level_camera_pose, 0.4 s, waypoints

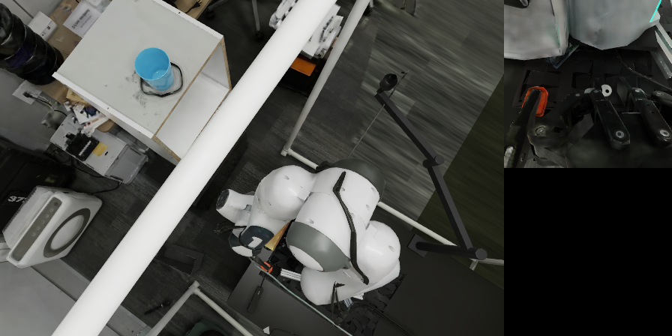R 135 1193 -64, 66 65 -39, -50 -1 -87, 29. Camera 1224, 0 99 17, 100 0 0
R534798234566565461450499413029

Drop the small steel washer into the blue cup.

R534802233566564461450500413029
